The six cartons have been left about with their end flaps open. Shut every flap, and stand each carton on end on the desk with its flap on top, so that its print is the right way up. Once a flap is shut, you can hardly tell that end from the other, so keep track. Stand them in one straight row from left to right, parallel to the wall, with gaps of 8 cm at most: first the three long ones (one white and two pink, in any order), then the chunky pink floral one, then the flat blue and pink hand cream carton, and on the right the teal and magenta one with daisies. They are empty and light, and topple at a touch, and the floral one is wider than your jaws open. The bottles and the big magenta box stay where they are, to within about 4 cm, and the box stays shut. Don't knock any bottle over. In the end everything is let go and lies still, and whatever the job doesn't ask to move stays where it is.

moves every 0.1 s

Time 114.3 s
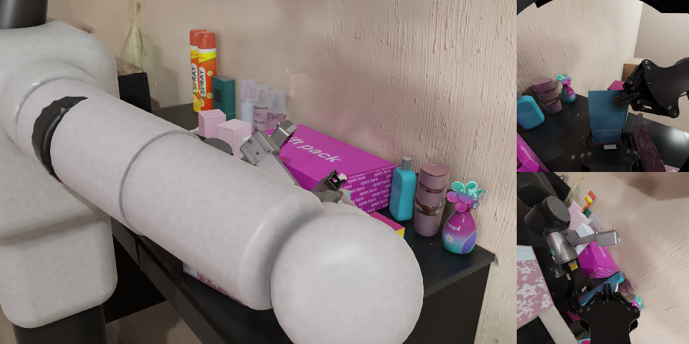C524 R528598456518520596572431501000e510548321 L535623456584537459456500410059e407585516

R520513491
R515518493
R506514496
R502507499
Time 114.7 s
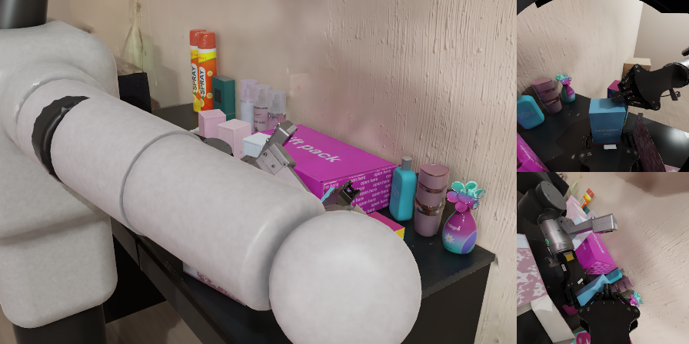C524 R533600455519519596572430500000e510548321 L535624456583537459456500410059e407585516

R501496496 L500500500499500500514
R500486493 L500500500499500500513
R499484486 L494497503500500500510
R498485484 L489495506
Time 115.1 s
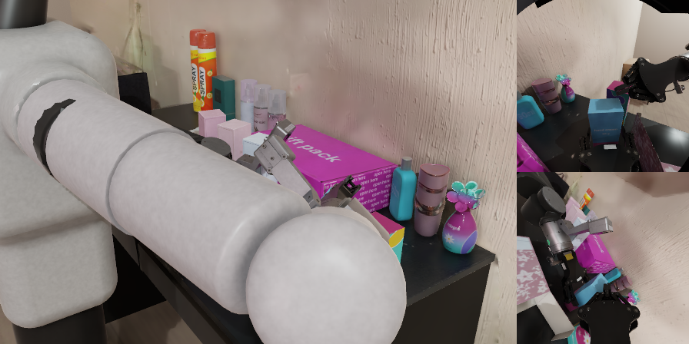C524 R532597451519521596572431500000e507546317 L533623456583537459455500410070e406585517

R498490484 L488495507e485499503
R498492488 L491497505e488501501
R500495494 L492497504
R500497499 L492497504
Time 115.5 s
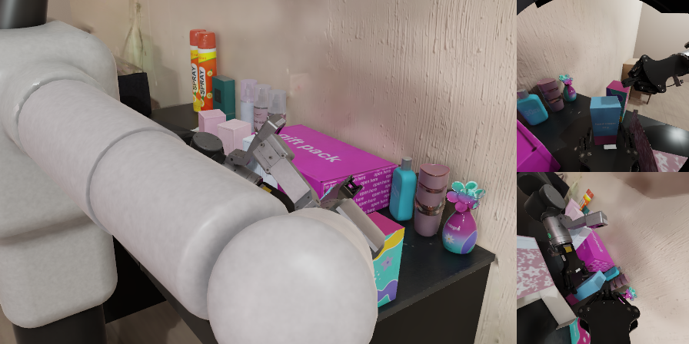C524 R532595447519521596572431500000e503544313 L530621458583537459456500410070e402584518

L493498504
L493498503
L494498502
L494498503
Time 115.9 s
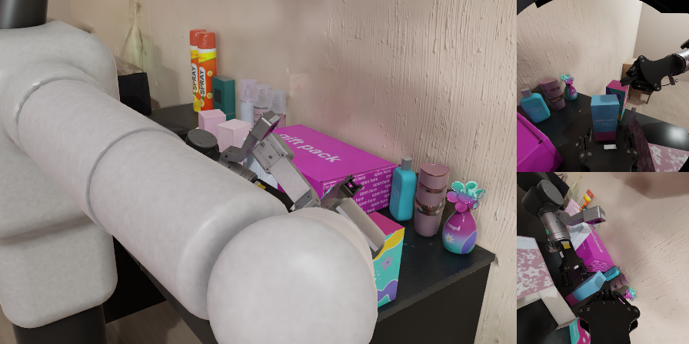C524 R532595447519521596572431500000e503544313 L527620459583537459456500410070e399583519

L494498503
L496498502
hold
hold
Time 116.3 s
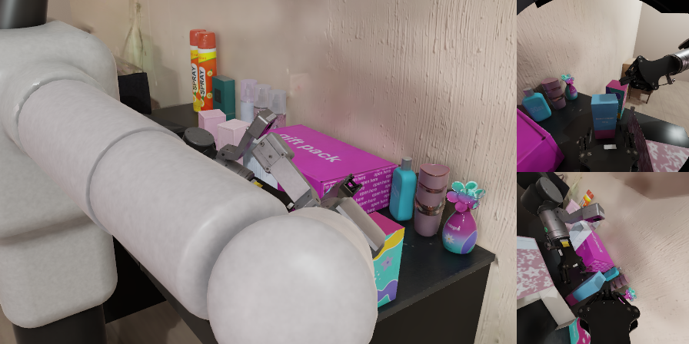C524 R532594447519520596572431500000e502544313 L526620460583537459456500410070e397581520

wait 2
R494505494497496503534 L490492508
R488509489495492507534 L480483516499500500500
R490509486495493507526 L478481520
R492510487495493506507 L473485515499499500500
